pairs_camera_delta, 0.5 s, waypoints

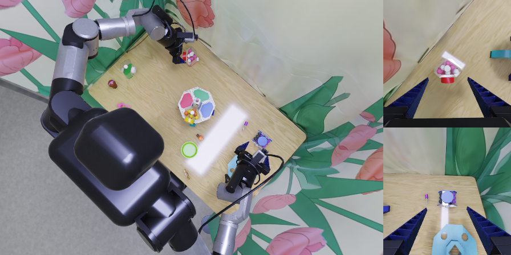R 298 102 1112, 50 -56 66, 80 60 -9, 102. L -30 -370 1206, 50 14 86, -5 99 -13, 102. Camera 1235, 0 -13 -99

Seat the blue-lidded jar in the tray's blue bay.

R: position x=+8 y=-3 z=+55 rotation rx=+0.8 ry=+0.1 rz=+2.6 grip=+1 | L: position x=+0 y=+0 z=+0 grip=+1
